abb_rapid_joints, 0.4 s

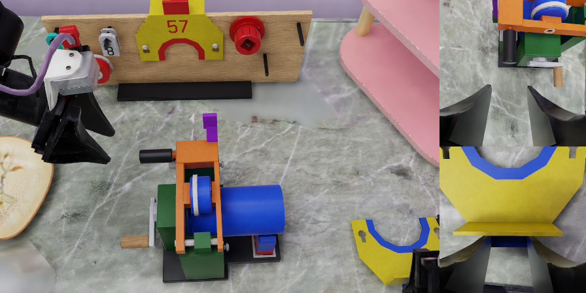R joints -16 29 14 -43 -13 -15, 148 -318 29, 57 6 -82, 6 -100 -4, 44. L joints -5 98 88 -75 57 77, 310 158 205, -2 -84 -54, -99 -4 10, 45. Camera 5 -10 706, 51 1 -86, 1 -100 -1
T_ROB_R: MoveAbsJ [-16.2,29.1,14.3,-42.5,-12.8,-14.9], vmax, fine, tool0;
T_ROB_R: g_MoveTo 43.8;
T_ROB_L: MoveAbsJ [-5.0,98.3,87.9,-74.6,56.9,77.0], vmax, fine, tool0;
T_ROB_L: g_MoveTo 45.4;

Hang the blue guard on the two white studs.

T_ROB_R: MoveAbsJ [-26.4,40.5,24.8,-45.1,-23.0,-33.4], vmax, fine, tool0;
T_ROB_R: g_MoveTo 39.6;
T_ROB_L: g_MoveTo 46.0;
